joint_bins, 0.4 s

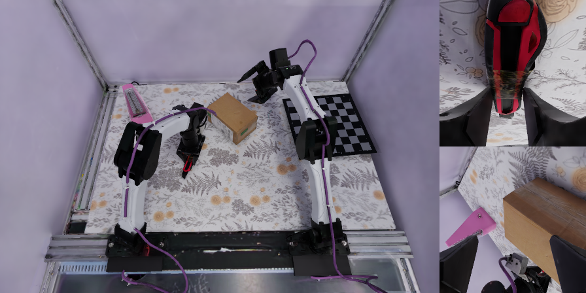R joints 12 144 140 -48 -22 65, 574 -87 154, 49 49 -72, -51 -51 -70, 84. L joints -26 123 88 -56 0 -12, 326 143 18, 0 0 -100, -25 -97 0, 33. Camera -169 14 958, 51 1 -86, 0 -100 -1

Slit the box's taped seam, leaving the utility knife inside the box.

128 129 130 126 128 129 255 128 125 136 110 128 129 69
